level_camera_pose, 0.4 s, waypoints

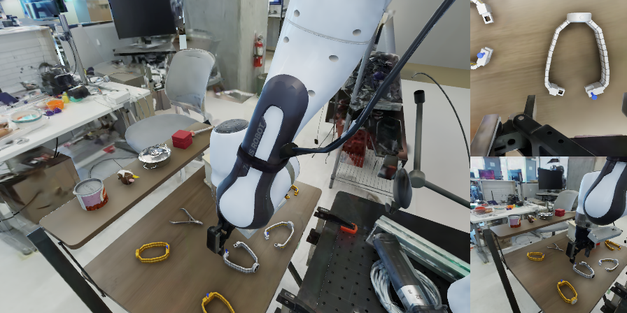R -7 571 439, 0 100 -1, -65 0 -76, 89. Camera 611, 0 56 83, 100 0 0
R498643360500600499435500424089

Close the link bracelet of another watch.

R499645359501600499435500424088
